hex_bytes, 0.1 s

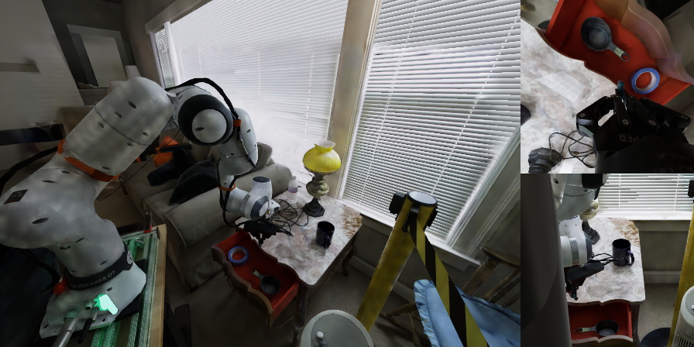R 3 694 651, 0 100 2, -99 -1 17, 13. Camera 744, 0 45 89, 100 0 0

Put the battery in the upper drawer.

86788783C8007F6888FED
